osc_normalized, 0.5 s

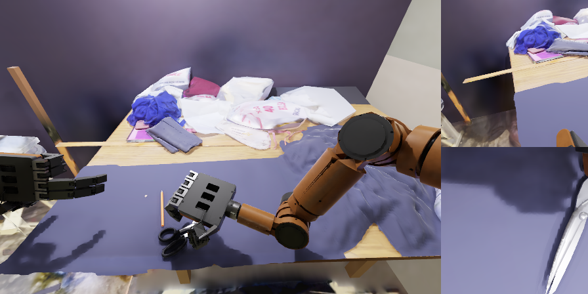R 430 102 54, 3 17 -98, -87 -49 -11, 55, tips -95 -73 149, -106 -128 153, -83 -147 152, -37 -90 43, -19 -109 35. L 545 512 129, 78 1 -63, 32 -86 39, 151, tips -94 46 167, -184 208 114, -160 232 110, -37 91 42, -18 109 35. Base. Camera 92 0 600, 80 -1 -60, -1 -100 0

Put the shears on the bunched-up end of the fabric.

[0.009, -0.005, -0.053, 0.002, -0.003, 0.004, 0.29, 0.000, 0.000, 0.000, 0.000, 0.000, 0.000, 0.000, 0.000, 0.000, 0.000, 0.000, 0.000, 0.000, 0.000, 0.000, 0.000, 0.000, 0.000, 0.000, 0.000, 0.000, -1.00, 0.000, 0.000, 0.000, 0.000, 0.000, 0.000, 0.000, 0.000, 0.000, 0.000, 0.000, 0.000, 0.000, 0.000, 0.000, 0.000, 0.000, 0.000]
